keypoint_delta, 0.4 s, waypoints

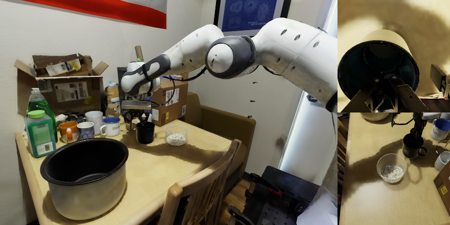R -154 379 825, -1 100 6, -100 -1 -9, 50. Camera 454, 2 32 95, 100 -6 0

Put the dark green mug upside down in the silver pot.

R501499499498499500507500502
